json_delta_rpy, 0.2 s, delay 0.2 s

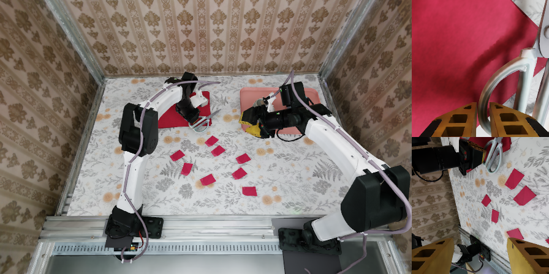R 329 -66 207, 15 79 -59, -11 -58 -81, 49. L 464 152 30, 12 -13 -98, -65 -76 3, 9. Camera -93 20 851, 49 6 -87, 8 -100 -2

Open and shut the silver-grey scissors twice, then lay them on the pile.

{"right": {"grip": 0.54}, "left": {"position": {"x": 0.1, "y": 0.0, "z": -0.6}, "grip": 0.00}}
